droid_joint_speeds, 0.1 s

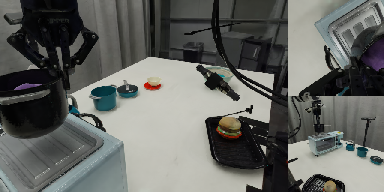R joints 17 16 13 -92 -4 111 67, 578 321 321, 4 3 -100, 58 81 5, 5. Camera 294 501 445, 49 -74 -45, -84 -54 -3

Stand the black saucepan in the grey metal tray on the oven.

[-0.02, 0.01, 0.02, 0.01, -0.01, -0.01, 0.01, 1.00]
